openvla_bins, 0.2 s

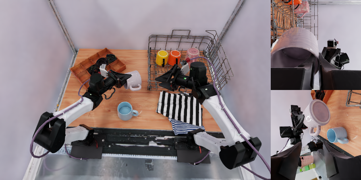R 126 -45 770, -75 -28 59, 44 45 78, 48. L -35 -80 829, 72 -57 38, 4 -53 -85, 6. Camera 928, -1 -52 -85

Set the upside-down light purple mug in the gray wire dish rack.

120 129 125 128 120 132 142 132 130 128 132 137 125 0
